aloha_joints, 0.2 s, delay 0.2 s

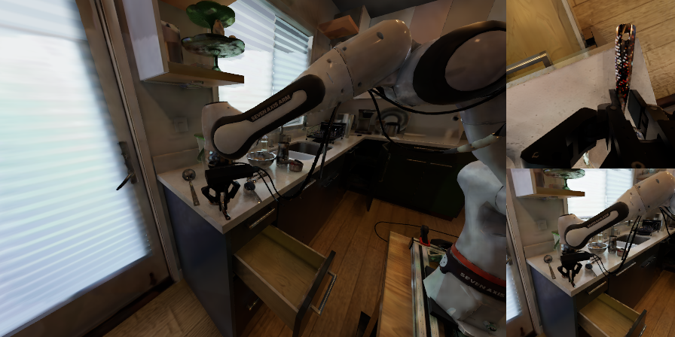R joints 26 32 -1 -88 0 121 47, 638 295 39, 0 0 -100, 39 92 0, 17. Camera 234 582 377, 62 -69 -37, -74 -67 1
[0.448, 0.559, -0.020, -1.536, 0.004, 2.119, 0.818, 0.19]

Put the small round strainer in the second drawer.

[0.449, 0.540, -0.023, -1.537, 0.001, 2.095, 0.824, 0.00]
